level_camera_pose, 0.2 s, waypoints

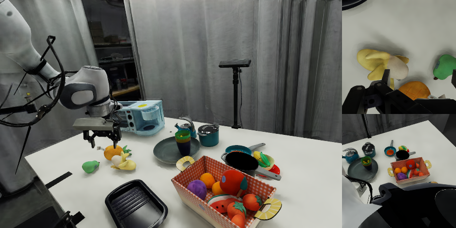R -344 328 648, -21 97 12, -98 -20 -5, 88. Camera 486, -5 32 95, 99 15 0
R414582412479597512402480495088

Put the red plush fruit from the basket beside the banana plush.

R435581402484598509402483506088
